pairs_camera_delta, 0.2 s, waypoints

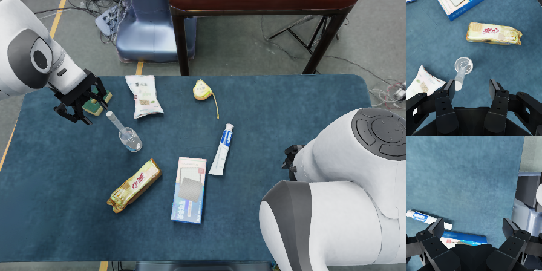R 201 117 574, 1 37 93, 5 93 -37, 85. L -306 -65 704, 19 51 84, -61 73 -30, 51. Camera 887, -2 -39 -92

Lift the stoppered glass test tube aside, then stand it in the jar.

L: position x=+2 y=-7 z=+15 rotation rx=-0.9 ry=+2.0 rz=+1.9 grip=+1
